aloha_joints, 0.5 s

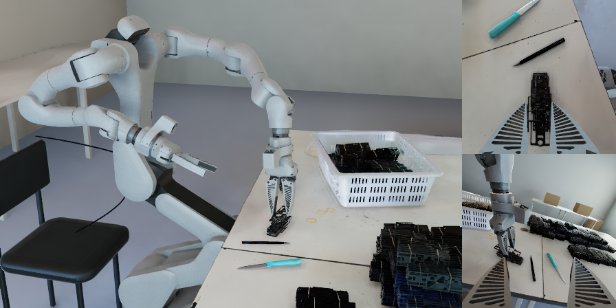R joints -155 6 5 -168 -19 -23 17, 369 -254 212, 94 1 -34, 11 -95 29, 119. L joints -2 -1 105 -58 -35 42 -51, 570 -131 54, 10 -22 -97, -98 14 -13, 42. Camera 959 -1668 824, -32 88 -34, 94 34 0
[-0.032, -0.019, 1.825, -1.011, -0.617, 0.732, -0.882, 0.35, -2.701, 0.106, 0.089, -2.932, -0.340, -0.406, 0.294, 0.99]

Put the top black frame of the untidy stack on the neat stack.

[-0.002, -0.067, 1.834, -0.964, -0.600, 0.705, -0.871, 0.26, -2.701, 0.106, 0.089, -2.932, -0.340, -0.406, 0.294, 0.99]
